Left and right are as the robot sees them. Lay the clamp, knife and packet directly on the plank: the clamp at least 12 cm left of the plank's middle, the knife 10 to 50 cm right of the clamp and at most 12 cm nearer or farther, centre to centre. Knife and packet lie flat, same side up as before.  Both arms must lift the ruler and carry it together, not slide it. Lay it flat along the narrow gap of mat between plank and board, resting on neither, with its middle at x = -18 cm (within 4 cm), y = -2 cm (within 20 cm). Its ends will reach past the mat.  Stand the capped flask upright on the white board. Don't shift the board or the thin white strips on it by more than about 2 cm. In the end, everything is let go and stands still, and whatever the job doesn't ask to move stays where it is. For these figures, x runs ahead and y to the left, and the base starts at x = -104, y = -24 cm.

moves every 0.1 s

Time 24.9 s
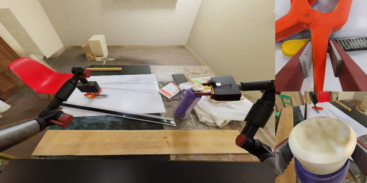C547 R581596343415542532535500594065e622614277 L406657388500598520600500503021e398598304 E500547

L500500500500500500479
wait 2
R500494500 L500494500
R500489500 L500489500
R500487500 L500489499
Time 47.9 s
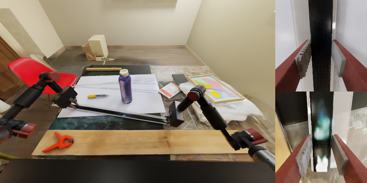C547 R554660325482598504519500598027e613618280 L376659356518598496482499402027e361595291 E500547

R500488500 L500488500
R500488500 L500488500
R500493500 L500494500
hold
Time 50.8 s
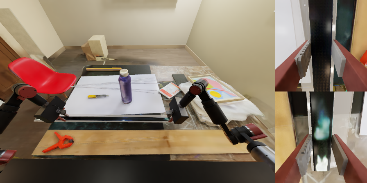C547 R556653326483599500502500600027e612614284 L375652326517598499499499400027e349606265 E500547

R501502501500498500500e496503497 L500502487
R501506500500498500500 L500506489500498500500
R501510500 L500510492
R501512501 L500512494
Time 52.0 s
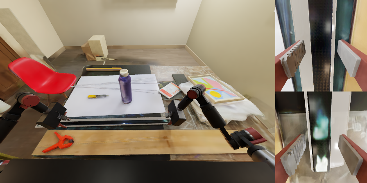C547 R555662326482598501501500600048e612618280 L375661321518598500501499400048e350610258 E500547

hold
hold
hold
hold
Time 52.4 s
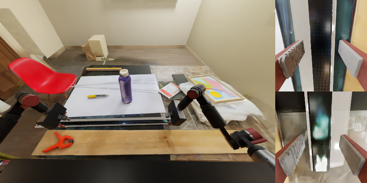C547 R556662326482598501500499600049e612618280 L375661321518598500501499400049e350610258 E500547

hold
hold
R499495500 L501495500
R500490500 L500490500
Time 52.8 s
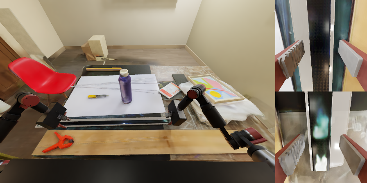C547 R556661326482598501500499600049e612617281 L375660321517598499501499400049e350610258 E500547

R500488500500500500508 L500488500
R500488500500500500508 L500488500
R500488500500500500507 L500488500
R499488500 L500488500
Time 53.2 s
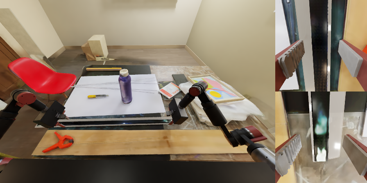C547 R556656326482598500500500600060e612616283 L375655321518598499501499400049e349608260 E500547

R499489500500500500506 L500489500
R500489501500500500505 L500489500
R500488500500500500506 L500488501
R500488500 L499488501
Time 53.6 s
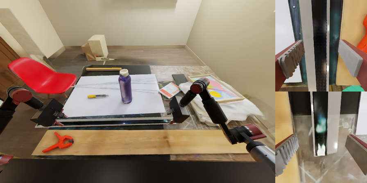C547 R556651326482598500500500600068e611614285 L375650321518598499501499400049e348607261 E500547

R500493500 L500491500
L500495500
L500496500
Re495503498 L500495500
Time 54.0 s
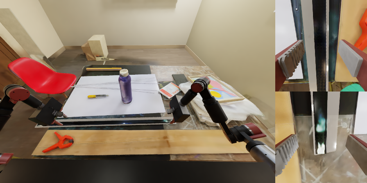C547 R556650327482598501500499600069e611614286 L375648321518598499501499400049e348606262 E500547

Re494504497 L500495500
L500496500
L500498500
hold
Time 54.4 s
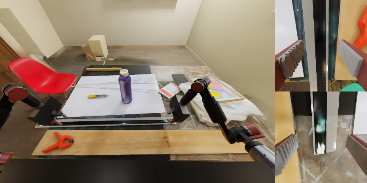C547 R556650327482598501500499600069e610614285 L375647321518598499501499400049e348606263 E500547

hold
hold
hold
hold
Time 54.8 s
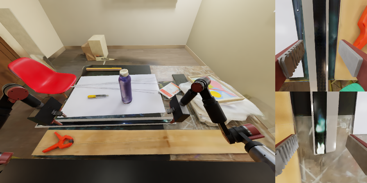C547 R556650327482598501500499600069e610614285 L375647321518598499501499400049e348606263 E500547

R498500502501500501500e500501499
R494501508503498504500e500503497
R489501516506497507500e499505493
R485501523509497510500e499508490
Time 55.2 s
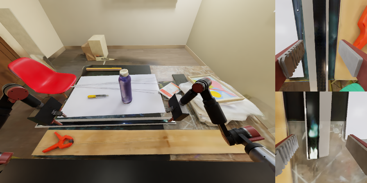C547 R552650332475597507496492600069e609616283 L375647321518598499501499400049e348606263 E500547

R483500530513496512500e499510487
R485497537516496512500e499511485
R489495542519496512500e499512483
R496493547521497510500e499513480
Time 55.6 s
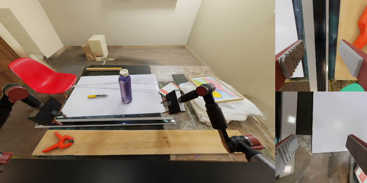C547 R547648349458586529493465593069e609621276 L375647321518598499501499400049e348606263 E500547

R505491549523500508500e498513480
R514489550524501506500e499513477
R525489548525503502500e499512478
R535491544524505498500e500511477
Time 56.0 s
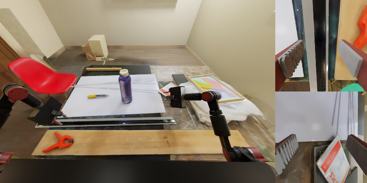C547 R556643370455567559496432574069e608627267 L375647321518598499501499400049e348606263 E500547

R541492539522506496500e499510478
R546492532520506494500e499508479
R547492526518507492500e500507481
R544494519515507492500e500506483
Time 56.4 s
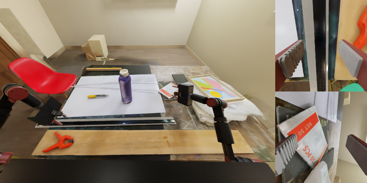C547 R576638383468550580493414551069e608630259 L375647321518598499501499400049e348606263 E500547

R538496513512506492500e500504486
R529497508508505494500e500503490
R517498504504503497500e500501494
R506500501e500500498
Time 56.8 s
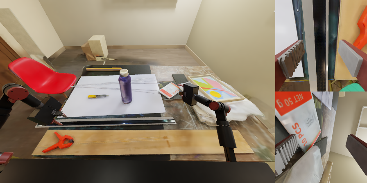C547 R586637386476543587490410542069e608631255 L375647321518598499501499400049e348606263 E500547

hold
hold
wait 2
R498501505 L502499505
R496502510 L505499511
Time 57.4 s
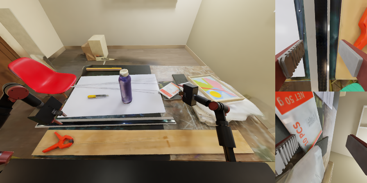C547 R586638387477544587490410543069e607631255 L376646322517598499501499400049e348605264 E500547

R494503511 L506499512501500501500
R494502511 L505499512
R495503511 L505499513501499501500
R495503511 L506499513
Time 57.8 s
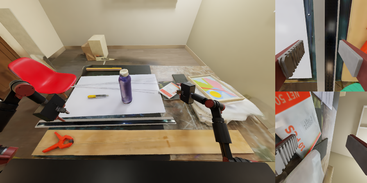C547 R584640392477544587490410543069e605630259 L378646327516599500501500400049e350605269 E500547

R494502511 L506499512500500501500
R494502511 L506499512
R495503511 L505498512501500501500
R495503510 L505499512
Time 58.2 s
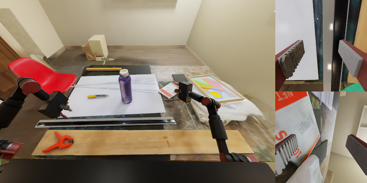C547 R582641397477544587490410543069e603629263 L381646332514599501501501400049e352604273 E500547

R494502510 L506499513501500501500
R494502511 L506498513
R494503511499500499500 L506499512
R494503511 L506499512501500501500
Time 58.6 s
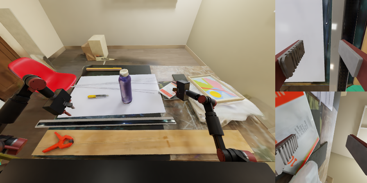C547 R580643402477545587489411543069e601627267 L383646338513599502501501400049e355603278 E500547

R494502511 L506499512
R495503511 L505499512501500501500
R495505509 L505499513
R496506508 L506499513500499501500
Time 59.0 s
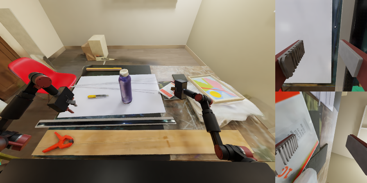C547 R578645406478545586489411544069e600626271 L386646343512599502502502400049e357602282 E500547

R497507506 L506498512
R498507504 L506498512501500501500
R499508502 L506499513
R499508501 L506499512501500501500
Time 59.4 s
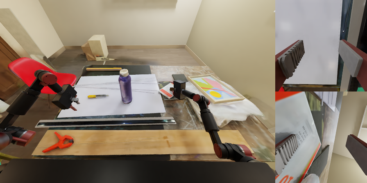C547 R577648408478545587489411543069e599625272 L388646348510599503502503400049e361601286 E500547

R500508500 L505499512
R500508500 L505499512
R499505495 L506498512501500501500
R498501490 L506498513
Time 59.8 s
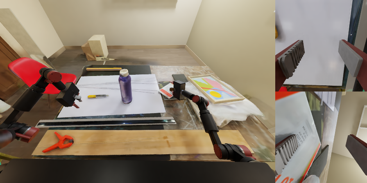C547 R577648408478543588489410541069e599626271 L391646353509599504503504400049e364599290 E500547

R497502488 L506499513501500501500
R497502489 L506499512
R497502489 L506499512500500501500
R498502488 L506499512
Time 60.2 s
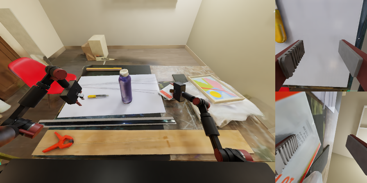C547 R576649403478543588489410541069e599628267 L393645358508600505503504400049e367597294 E500547

R498502488 L506498512501500501500
R497502489 L506498513
R497502489 L506499513
R498502488 L506499512501500501500
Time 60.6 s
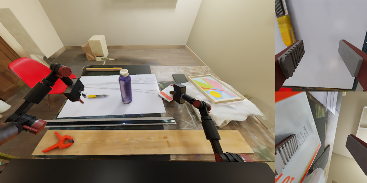C547 R575649398478543588489410541069e598630262 L396645363507600506503505400049e371595298 E500547

R498502488 L506499512
R497502489 L506499512501500501500
R497502489 L506498512
R498502489 L506499512500500501500
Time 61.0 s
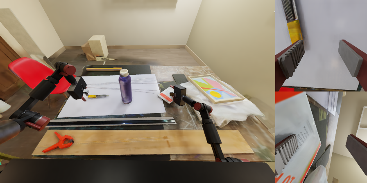C547 R574649394478543588489410541069e598632258 L399645368505600506503506400049e375593301 E500547

R498502488 L505499512
R497501488 L506498513501500501500
R497502489 L506498513
R498502489 L506499512501500501500
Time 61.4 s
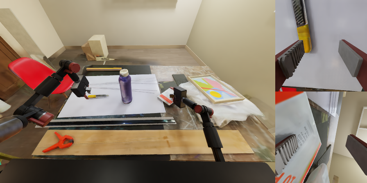C547 R573649389478543588489410541069e597633254 L401645374504600507504507400049e379590305 E500547

R498501489 L506499512
R497502488 L506499512501500501500
R498497493 L506498512
R499490498 L506498512500500501500
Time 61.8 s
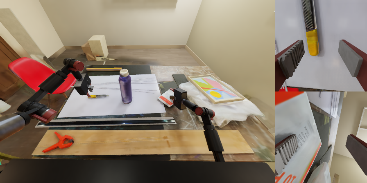C547 R571648385478544587489410542068e597634251 L404645379502600508504508400049e383586308 E500547

R501488499 L506499513501500501500
R501487498 L506499513
R504491494500498500500 L505499512500500501500
R506494491501495501500 L505498512500500502500
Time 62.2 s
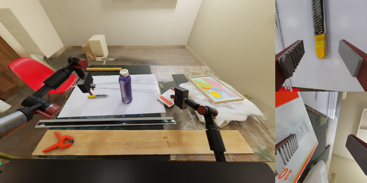C547 R572644384475544586488410542069e598634251 L406645384501600509504508400049e388582311 E500547

R507496491501495501500 L504498507
R507499489501495500500 L502499502
R507500489501495500500
R508500489500495501500
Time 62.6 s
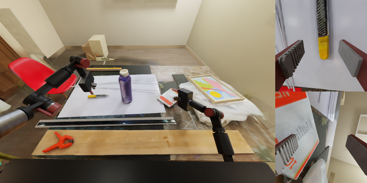C547 R575644379468542585486409540069e606634247 L407644385500600509504509400049e390580312 E500547

R508499489500495501500
R507499489501496500500
R507500489501496500500
R508500489501495501500
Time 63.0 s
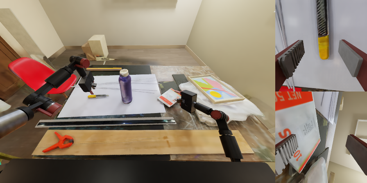C547 R578643374462541583483409538069e613633244 L407644385500600509504509400049e390580312 E500547

R508500489501495501500
R507500489500495500500
R507500489500495500500
R507499489501495501500 Le502505499
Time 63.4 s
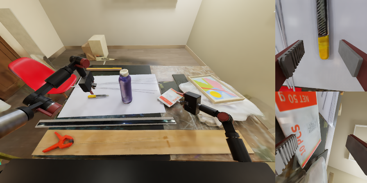C547 R580643369455540580480408535069e619631240 L407644385500600509503509400049e390580312 E500547

R505499494 Le503505499
R504501495500498500500
R505502492501496500500
R504502493501497500500
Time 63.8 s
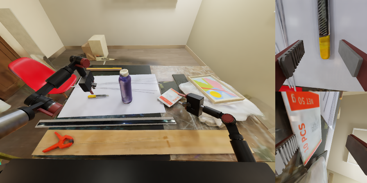C547 R582644366451539578479408533069e622630238 L407644386500600510503510401049e391581312 E500547

R503504496
R502506497
R502506496
R502504497
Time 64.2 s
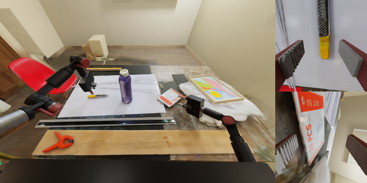C547 R583646364451539578478408533069e622630236 L407644386500600510503510401049e391581312 E500547

R501504499
R501505499
R501505499
R501505499e507497499
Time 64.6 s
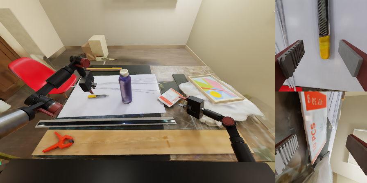C547 R584648364451539578478408533069e622630235 L407644386500600510503510401049e391581312 E500547

R500504499e508497499
R500502499
R499501501
R499502502
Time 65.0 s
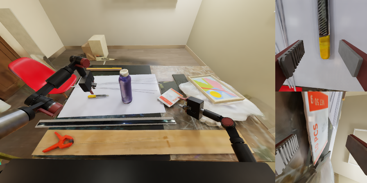C547 R584650364451540578478408533069e624630235 L407644386500600510503510401049e392581312 E500547

R498502503
R498501503
R499500502e506497503 Le503504499
R498500502e507497503 Le503504499
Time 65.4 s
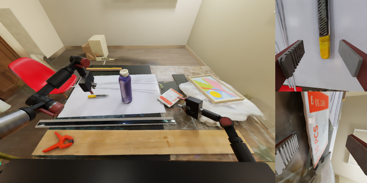C547 R583650365451540577478408533069e624630236 L407644386500600510503510401049e392581312 E500547

R498501502
R498500503
R498499504
R498499503
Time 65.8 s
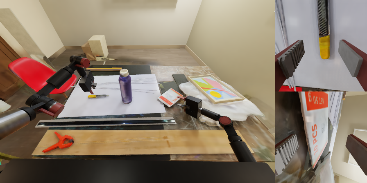C547 R582650366451540578478408533069e625629237 L407644386500600510503510401049e392582312 E500547

hold
hold
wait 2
R500502500 L500505500501499500500
R501503499 L501511500501498500500
